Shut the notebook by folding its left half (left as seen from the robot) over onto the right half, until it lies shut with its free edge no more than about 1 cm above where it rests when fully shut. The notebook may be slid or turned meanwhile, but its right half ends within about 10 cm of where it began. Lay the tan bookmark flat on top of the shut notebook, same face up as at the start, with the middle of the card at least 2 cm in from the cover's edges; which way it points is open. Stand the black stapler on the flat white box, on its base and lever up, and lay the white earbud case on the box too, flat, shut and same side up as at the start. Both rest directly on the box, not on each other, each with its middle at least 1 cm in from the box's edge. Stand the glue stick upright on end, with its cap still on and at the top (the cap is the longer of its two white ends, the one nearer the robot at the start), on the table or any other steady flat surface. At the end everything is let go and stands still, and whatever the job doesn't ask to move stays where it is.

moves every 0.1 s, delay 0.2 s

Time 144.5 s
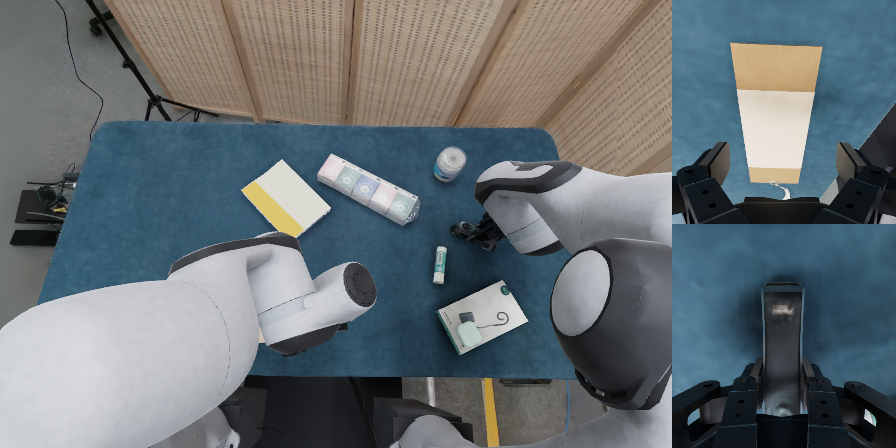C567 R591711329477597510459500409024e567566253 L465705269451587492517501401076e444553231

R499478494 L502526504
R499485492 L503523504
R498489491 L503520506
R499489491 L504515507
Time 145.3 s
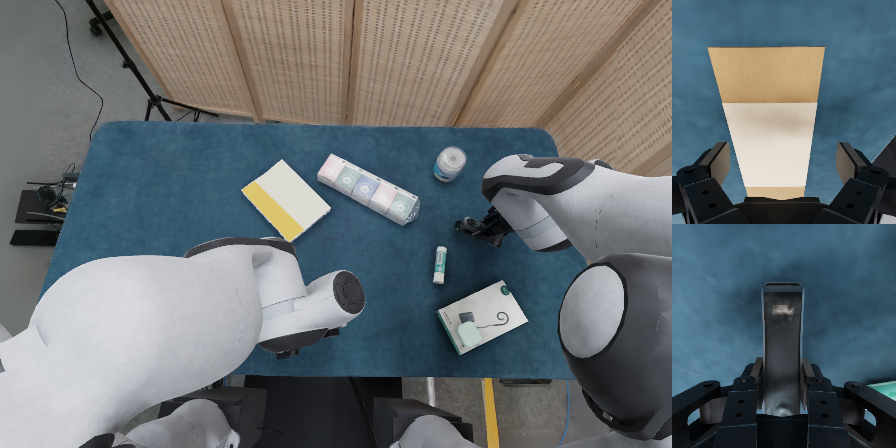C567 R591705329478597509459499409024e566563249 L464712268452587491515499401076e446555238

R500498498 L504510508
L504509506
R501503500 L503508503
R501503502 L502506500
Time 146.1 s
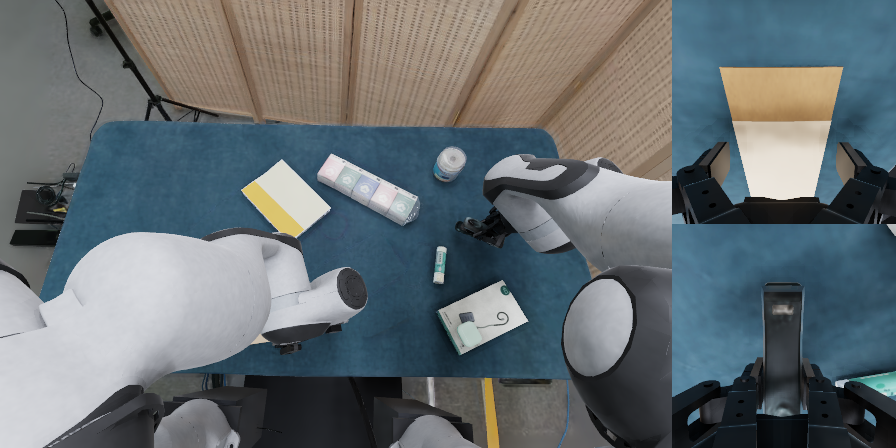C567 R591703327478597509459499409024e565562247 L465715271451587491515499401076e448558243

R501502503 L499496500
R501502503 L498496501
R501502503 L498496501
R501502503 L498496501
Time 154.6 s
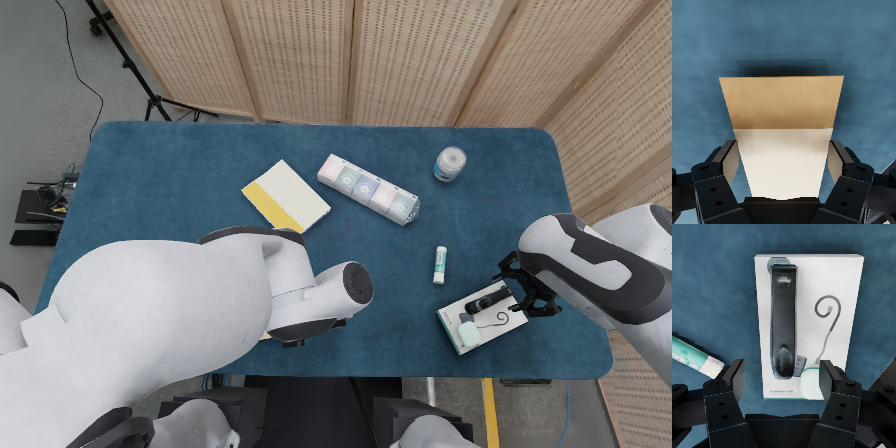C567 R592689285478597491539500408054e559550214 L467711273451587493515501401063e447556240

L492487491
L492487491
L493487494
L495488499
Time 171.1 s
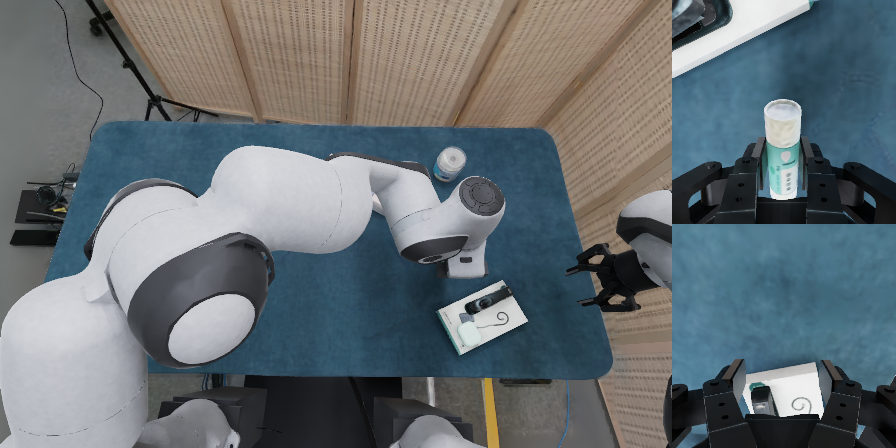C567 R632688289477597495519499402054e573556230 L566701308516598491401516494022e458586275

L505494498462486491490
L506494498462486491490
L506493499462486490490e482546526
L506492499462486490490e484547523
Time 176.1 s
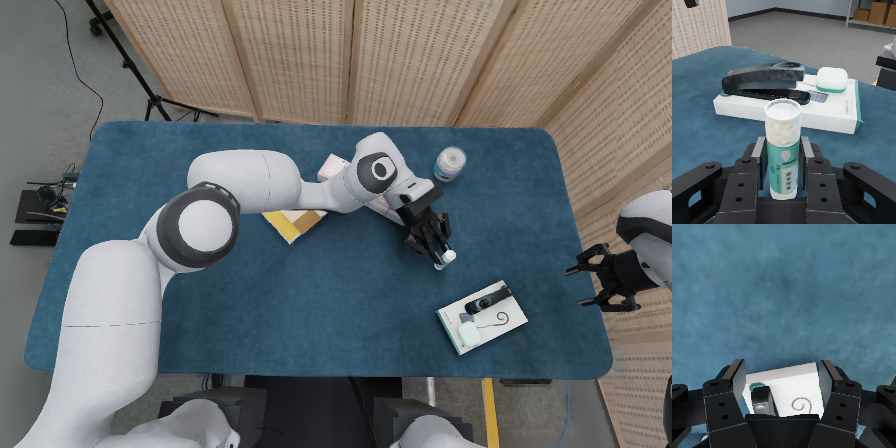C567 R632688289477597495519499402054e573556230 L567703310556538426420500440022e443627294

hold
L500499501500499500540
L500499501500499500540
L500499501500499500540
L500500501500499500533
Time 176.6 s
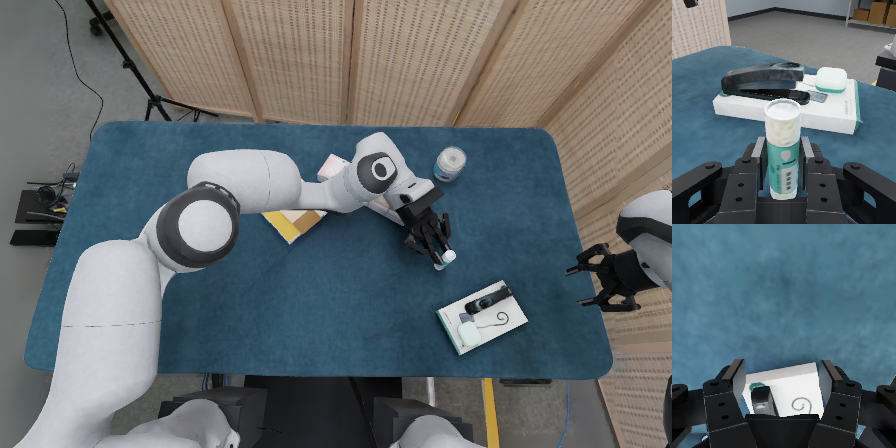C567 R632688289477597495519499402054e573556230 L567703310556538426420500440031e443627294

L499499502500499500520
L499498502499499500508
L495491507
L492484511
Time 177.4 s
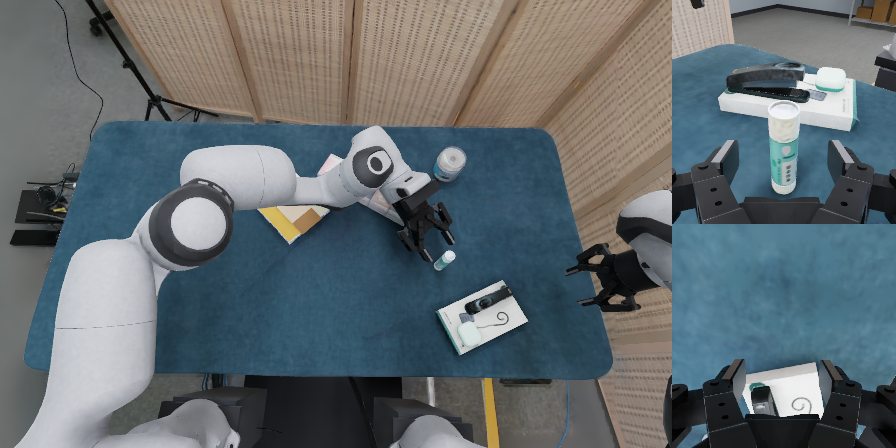C567 R632688289477597495519499402054e573556230 L563699314556539427421499439064e440623294

L500437505
L504436498
L504454495498501498500
L502472494498501498500
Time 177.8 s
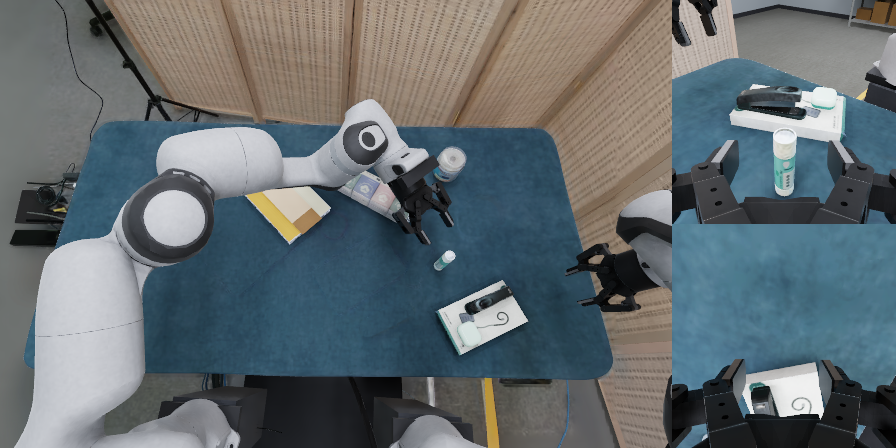C567 R632688289477597495519499402054e573556230 L561683319556540428421499438064e437617294

L500487495497501498500
L500494496496500497500
L500495498496500497500
L501495499496500497500
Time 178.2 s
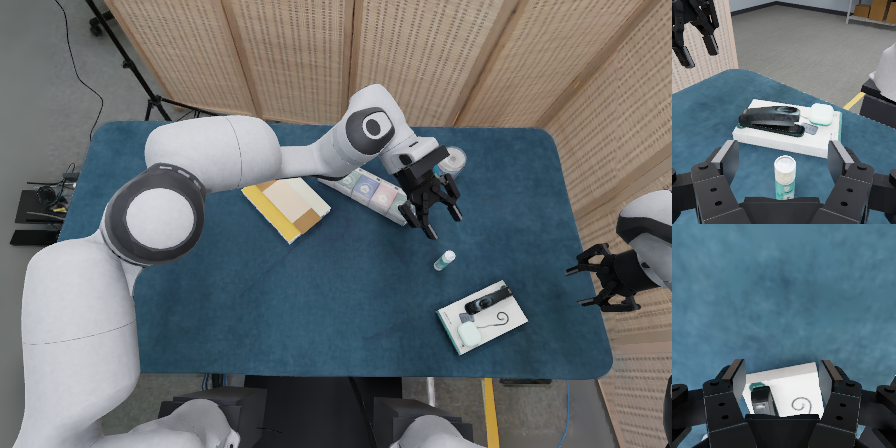C567 R632688289477597495519499402054e573556230 L561677318555541428421500439064e436612293

L501495500497500497500
L502497500498500497500
L503498501
L503499501
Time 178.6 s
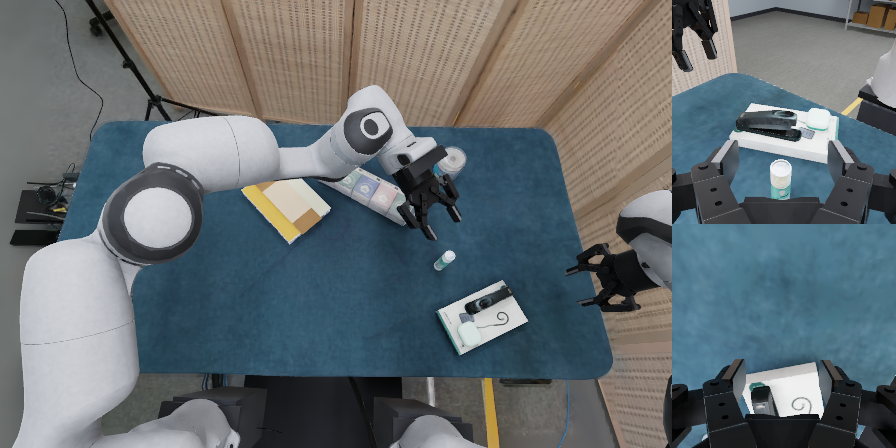C567 R632688289477597495519499402054e573556230 L560676317556539427421498439064e436612293

L503500501
L503500501
L502499502
L501499503
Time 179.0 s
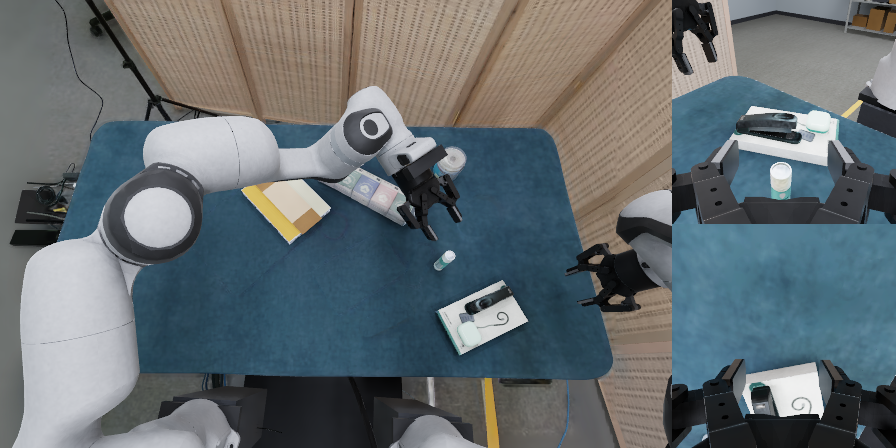C567 R632688289477597495519499402054e573556230 L561676317556538426421499439064e436612293

L501499503
hold
hold
hold
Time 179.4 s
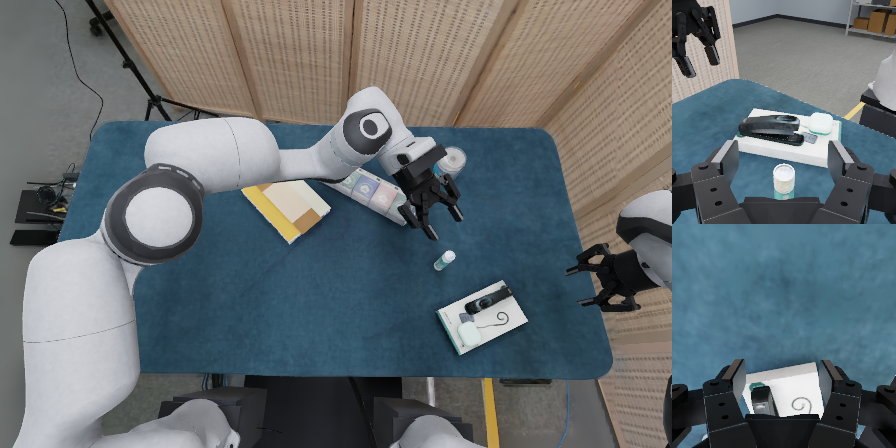C567 R632688289477597495519499402054e573556230 L561675318557537426421500439064e436613293

hold
hold
hold
hold
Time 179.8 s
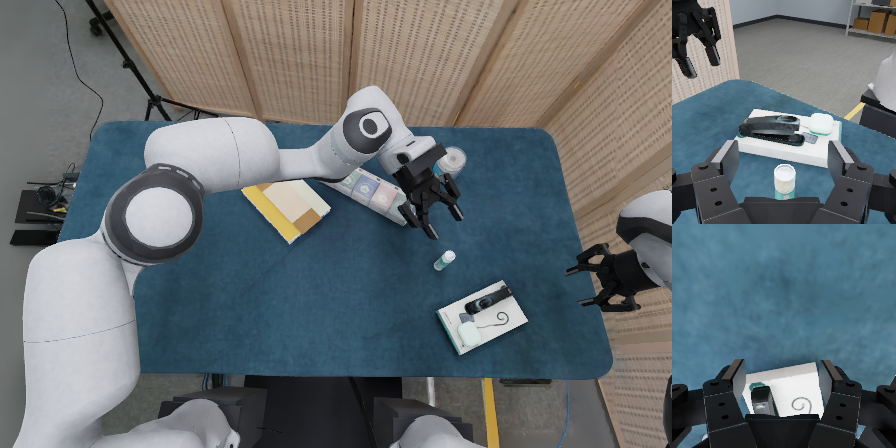C567 R632688289477597495519499402054e573556230 L561675318557537426421500439064e436613293

hold
hold
hold
hold
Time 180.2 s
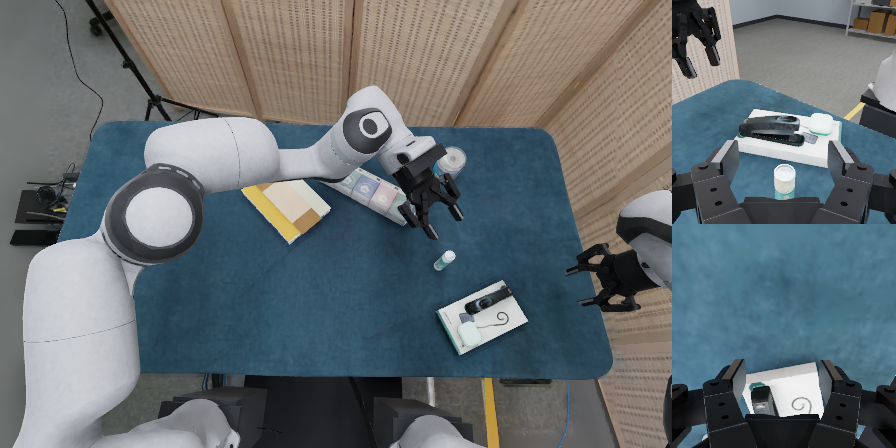C567 R632688289477597495519499402054e573556230 L561675318557537426421500439064e436613293

hold
hold
hold
hold
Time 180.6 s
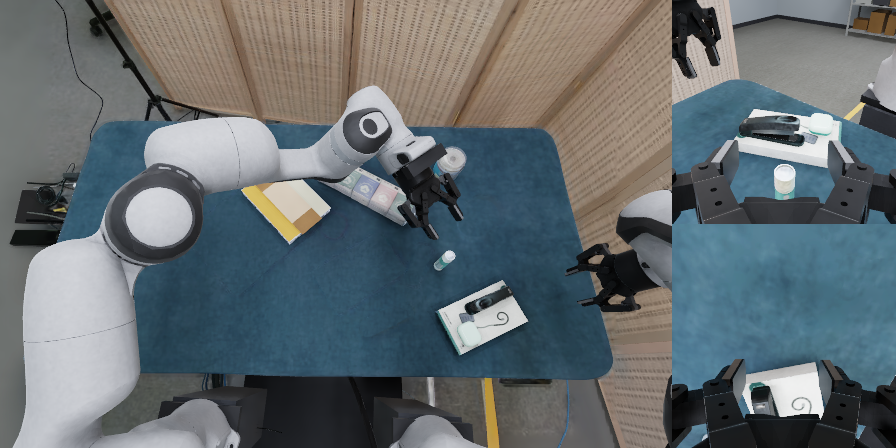C567 R632688289477597495519499402054e573556230 L561675318557537426421500439064e436613293

done
